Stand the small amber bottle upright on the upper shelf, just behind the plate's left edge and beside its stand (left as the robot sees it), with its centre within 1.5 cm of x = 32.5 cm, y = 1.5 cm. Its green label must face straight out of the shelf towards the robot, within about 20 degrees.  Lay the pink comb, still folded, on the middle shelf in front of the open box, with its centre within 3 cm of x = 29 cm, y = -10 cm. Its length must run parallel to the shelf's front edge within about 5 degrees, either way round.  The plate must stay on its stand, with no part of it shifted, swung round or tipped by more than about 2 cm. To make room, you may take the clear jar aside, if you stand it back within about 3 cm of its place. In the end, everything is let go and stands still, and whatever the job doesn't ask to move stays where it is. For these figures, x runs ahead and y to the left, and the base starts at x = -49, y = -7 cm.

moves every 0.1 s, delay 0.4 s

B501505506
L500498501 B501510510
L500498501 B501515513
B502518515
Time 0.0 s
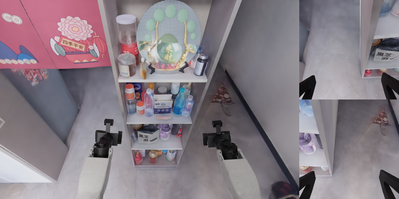C546 R588689363509561578599484500089e578656212 L443689365494561579599512499089e450657213 E500547

B502519515
B502519516
B502519516
B502520515
B502520515
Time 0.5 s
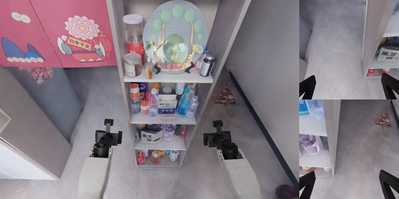C547 R580686358508561578599484502089e573654206 L435686357493561579599512500089e445654206 E500547

B502520515
B502520515
B503519515
B503519515
B503519516
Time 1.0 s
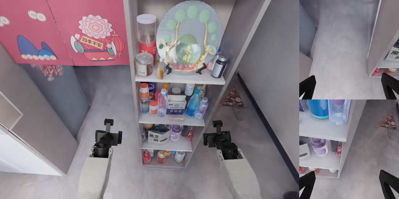C546 R588684364509561578599484501089e580652213 L443684364493561579599512500089e452652213 E500547

B502519516
B502520516
B502520515
B502520515
B502520515
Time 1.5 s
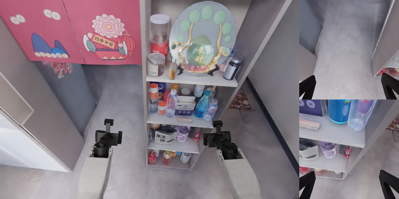C546 R591688361509561578599484501089e583655209 L447687361493561579599512500089e455655210 E500547

B502519515
B501519515
B501519515
B501520515
B501520515
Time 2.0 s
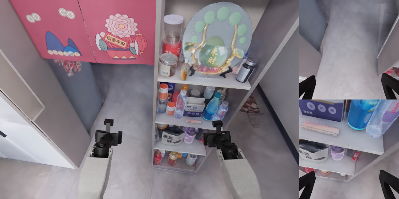C546 R589688362510561578599484500089e579655210 L444687363494561579599512499089e451655211 E500547

B501520515
B501520515
B501520516
B501520516
B501520516
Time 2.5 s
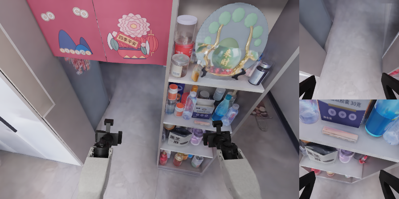C546 R584685365508561578599484502089e577652214 L440684365493561579599512500089e449652213 E500547

B501520515
B501519515
B501519515
B501519515
B501520515
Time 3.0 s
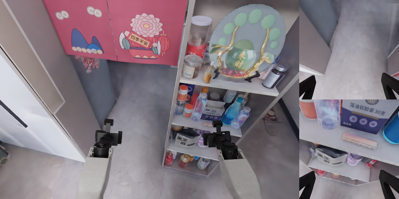C546 R587685362509561578599484501089e578653211 L443685363493561579599512499089e450653211 E500547

B500520515
B500520515
B501520515
B501520515
B501520515
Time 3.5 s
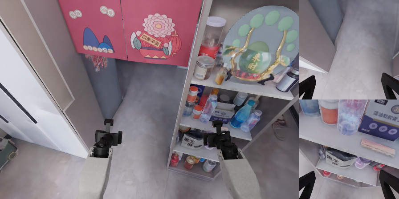C546 R587688362509561578599484501089e579655211 L443687362493561579599512500089e451655211 E500547

B501520516
B501520516
B501520516
B501520515
B501519515
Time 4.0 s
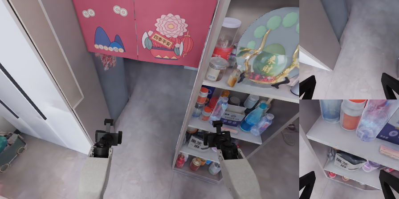C546 R588683361509561578599484501089e580650210 L443682362493561579599512500089e452650210 E500547

B501519515
B501519515
B501520515
B501520515
B501520515
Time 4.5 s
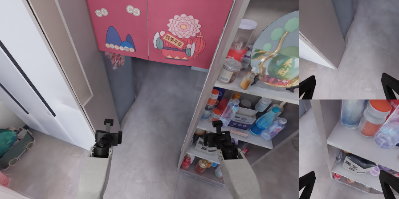C547 R589687358510561578599484500089e579655206 L444687359494561579599512499089e451655208 E500547

B501520516
B501515511
B501510506
B500506502
hold
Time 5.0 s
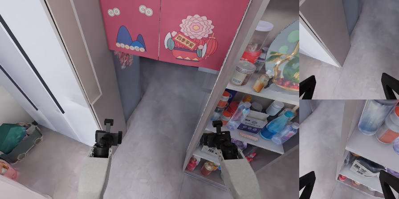C546 R587686362510561578599484500089e579654210 L443686363494561579599512499089e451654212 E500547

hold
hold
hold
R504492499502500500460
R507485497503500501460
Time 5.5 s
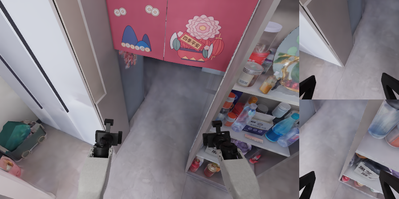C546 R589687361510561578599484500089e580654209 L445686364494561579599512498089e451654212 E500547

R515469494507499502464
R521458492510499503484
R528450490512499502500
R527450490511499502500
R525450490511498503500
R526449491512498503500
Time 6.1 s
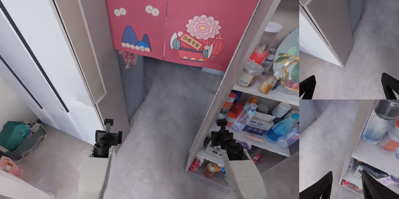C546 R595676360508554584599487499037e582654206 L445686364494561579599512498089e451654212 E500547

R527449492512499503500
R527450493511499503500
R525449495512498503500
R526448497512499503500
R526449499512499503500
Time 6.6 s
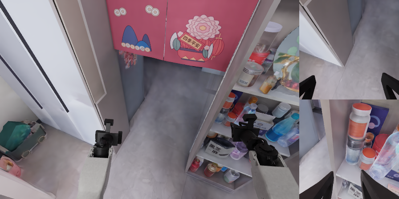C546 R611647355504534594600494498037e590652200 L445686364494561579599512498089e451654212 E500547

R524447502512498503500
R521447509510499502500
R519446515509499501500
R510459521506499501500
R506473525
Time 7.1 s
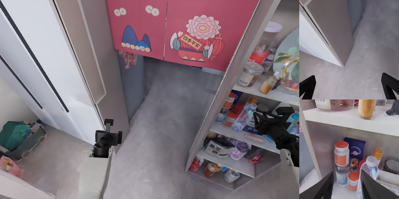C546 R624625354500516599600500500037e595651202 L445686364494561579599512498089e451654212 E500547

R502489519
R500495512
R500500507
R500501504
R500500502
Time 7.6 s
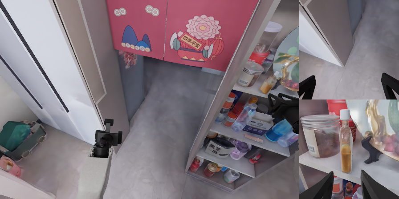C546 R630606363500507600600501500037e599650214 L445686364494561579599512498089e451654212 E500547

R499498501
hold
hold
hold
R500498505501497500500
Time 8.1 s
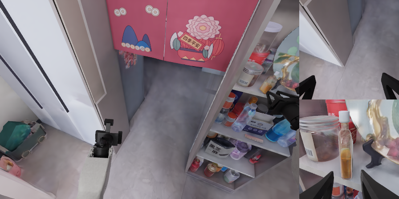C546 R630607364500508600600501500037e601649217 L445686364494561579599512498089e451654212 E500547

R501498509501495500500
R502498513501493500500
R501497513501493500500
R500497512501494499500
R500497507501497499500
R499499506
R498500507
R498500508501498501500
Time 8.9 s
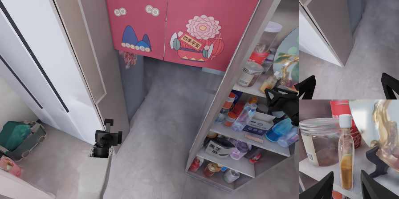C546 R630606369489507599599501511037e605648220 L445686364494561579599512498089e451654212 E500547

R499499506
R499500506
R499500506
R499500504
hold
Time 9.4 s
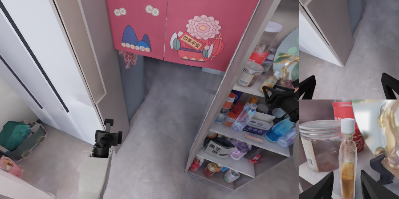C546 R629606373487506599599501513037e607647223 L445686364494561579599512498089e451654212 E500547

hold
hold
R500500500500500500495
R500500500500500500495
R500500500500500500490
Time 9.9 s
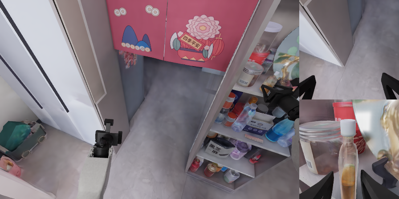C546 R628606374486505599599501513037e607647224 L445686364494561579599512498089e451654212 E500547

R500500500500500500490
R500500500500500500490
R500500500500500500490
R500500500500500500490
R500500500500500500491
R500500500500500500495
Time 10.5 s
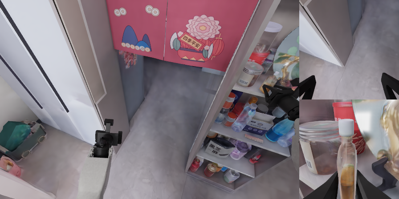C546 R628606374487505599599501513021e607647224 L445686364494561579599512498089e451654212 E500547

R500500500500500500495
R499498500500501500495
R497496500500502500505
R496494500500508500500
R493493500501514500500
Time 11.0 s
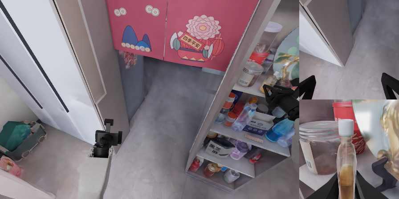C546 R628606374487505599599501513020e605647224 L445686364494561579599512498089e451654212 E500547

R489494501501516501500
R489496501501517502500
R494495501501519501500
R494494501501519501500
R493495502501518502500
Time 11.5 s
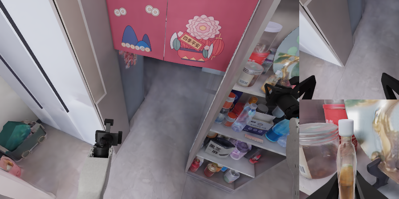C546 R628605374505506600600500495020e598649226 L445686364494561579599512498089e451654212 E500547

R494495502502518502500
R495496502501519501500
R495497502501519501500
R495497503501518501500
R495498503501518501500e474494519
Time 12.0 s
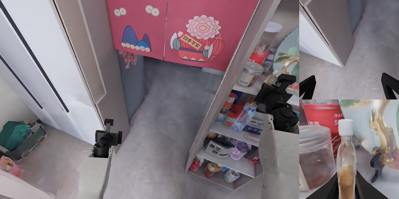C546 R628605374540506591592501460020e578652232 L445686364494561579599512498089e451654212 E500547

R496498502501518501500e480493519
R497498503501518501500
R501498500501520501500
R496499502501518501500e476488525
R496501502501515501500e481489521
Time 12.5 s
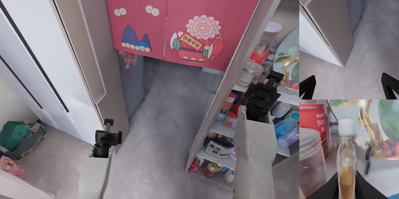C546 R626605374569507572573500431020e562650242 L445686364494561579599512498089e451654212 E500547

R499502501501513500500
R502503498501509500500
R499504500
R499503500
hold
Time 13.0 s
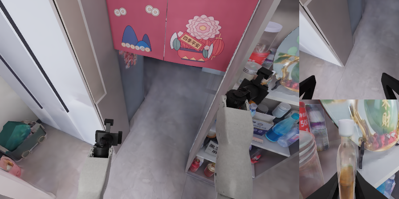C546 R627606373588507547547501412020e553645251 L445686364494561579599512498089e451654212 E500547

hold
hold
R500501498500499500538
R500500498500498500538
R501501496499496500526
R501501496499493500507
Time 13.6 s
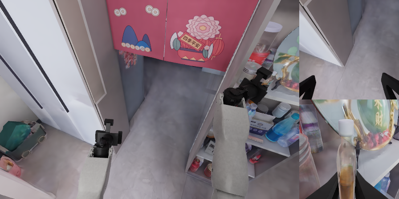C546 R627606373589506544544502410020e551645252 L445686364494561579599512498089e451654212 E500547

R502501495500489500500
R501501495500485499500
R501502494499483499500
R501502494498482499500
R501502495499482499500e543510471
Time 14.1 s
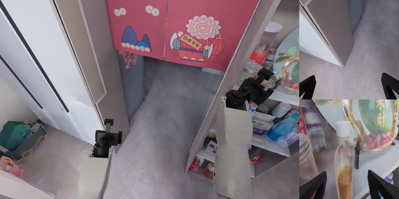C546 R627606373584506554554503416057e554647248 L445686364494561579599512498089e451654212 E500547

R502501495499482499500e546508472
R504500494499482498500
R503500494499482498500
R502501496499482499500
R503502497499482499500
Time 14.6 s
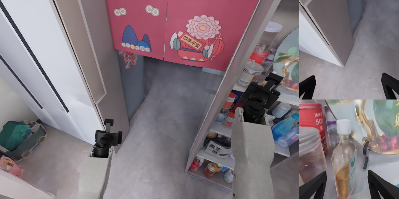C546 R626606372559506580580502441057e571651234 L445686364494561579599512498089e451654212 E500547

R505501497499483499500
R504500498499482498500
R504500498499482498500
R505500499500482499500
R506502500499482499500
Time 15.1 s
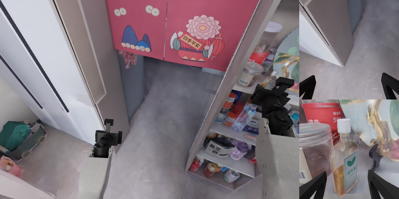C546 R626606371533506594594502467057e588652225 L445686364494561579599512498089e451654212 E500547

R504503500499482499500
R504502500499483498500
R503501501499484499500
R501502504499486499500
R500501506500488499500
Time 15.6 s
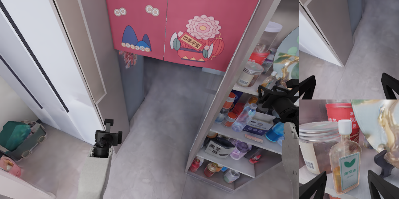C546 R626606371499506600600501501057e606647219 L445686364494561579599512498089e451654212 E500547

R500500505500492499500
R498498505500495500500
R495497504500495500500
R495497503500497500500
R499498502
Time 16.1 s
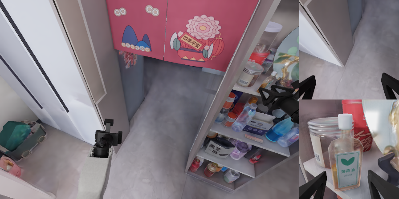C546 R627608372476507597597500524057e618642219 L445686364494561579599512498089e451654212 E500547

R499498501
hold
hold
hold
hold
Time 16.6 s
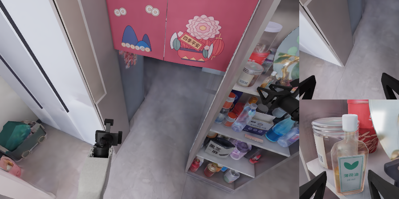C546 R625607373472507596596500528057e620641220 L445686364494561579599512498089e451654212 E500547

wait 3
R500500500500500500495
R500500500500500500495
R500500500500500500490
R500500500500500500490
R500500500500500500490
R500500500500500500490
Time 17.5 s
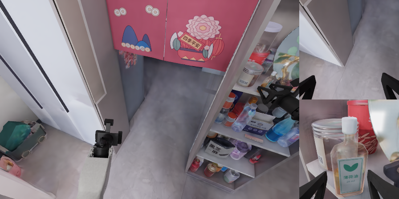C546 R625607373472507596596500528052e620640220 L445686364494561579599512498089e451654212 E500547

R500500500500500500490
R500500500500500500495
R500500500500500500495
R500498500500500500495
R499496500500500500505
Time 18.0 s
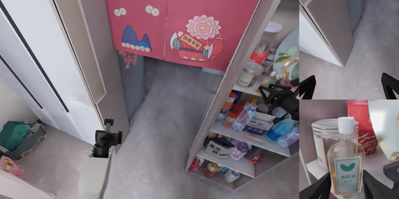C546 R625607373472507596596500528042e620640220 L445686364494561579599512498089e451654212 E500547

R499493500499502499500
R498489500498505498500
R497489500496509496500
R496491500494512494500
R495494499492512495500
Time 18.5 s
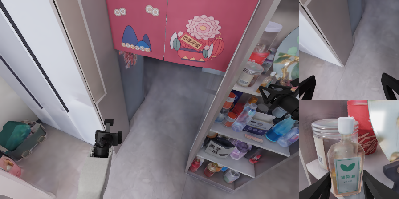C546 R625607373474508596596500526042e620641221 L445686364494561579599512498089e451654212 E500547

R495494500492512495500
R498494501492513495500
R498493501492513496500
R498495501492513496500
R497496501491513496500e509492515
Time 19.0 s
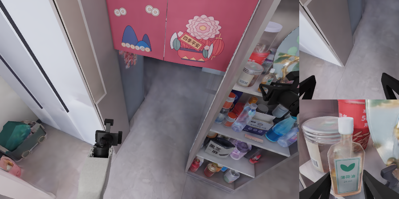C546 R625605373496524597600493506043e618641224 L445686364494561579599512498089e451654212 E500547

R499498502492511497500e540476508
R503498501492509496500
R514495501494509495500e549467505
R510498502496505496500e535475505
R506497502499502498500
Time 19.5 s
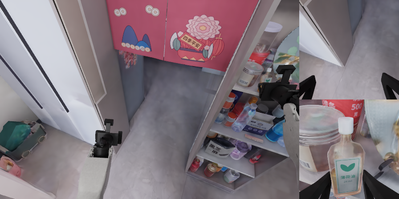C546 R622606374517539590598488487043e617640231 L445686364494561579599512498089e451654212 E500547

R504497501
hold
hold
hold
hold
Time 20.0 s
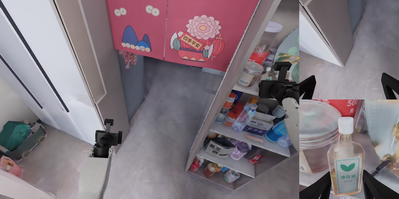C546 R627605374526543586596483479043e631631233 L445686364494561579599512498089e451654212 E500547

R501499502
R502498504500500499500
R504499507500501500500e515487505
R506499510500503500500e517484507
R508498509500505502500
R507497509501506504500
R501501507502506506500e494501510
R501502506502507507500e497499508
